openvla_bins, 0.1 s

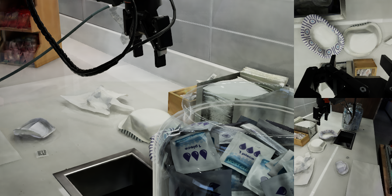R 5 -76 816, 10 90 41, -51 -31 80, 87. Camera 406, 0 -93 -36

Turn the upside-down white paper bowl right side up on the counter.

130 134 137 128 123 126 229
